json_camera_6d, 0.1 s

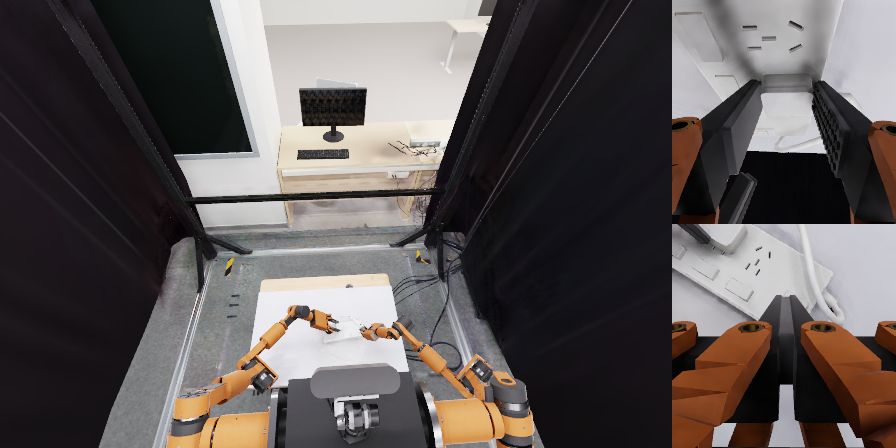R 134 542 1401, -31 30 90, 77 -48 42, 0. L 4 544 1461, 62 45 64, -11 -76 64, 34. Camera 1511, 0 -65 -76
{"right": {"position": [0.134, 0.542, 1.401], "rotation": [-0.564, -0.822, 0.081, 0.767, -0.484, 0.422], "gripper": 0.000}, "left": {"position": [0.004, 0.544, 1.461], "rotation": [-0.773, 0.471, 0.424, -0.108, -0.757, 0.645], "gripper": 0.034}}

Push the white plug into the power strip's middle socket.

{"right": {"position": [0.176, 0.519, 1.383], "rotation": [-0.562, -0.823, 0.083, 0.769, -0.484, 0.417], "gripper": 0.000}, "left": {"position": [0.004, 0.559, 1.450], "rotation": [-0.776, 0.461, 0.431, -0.091, -0.757, 0.647], "gripper": 0.000}}
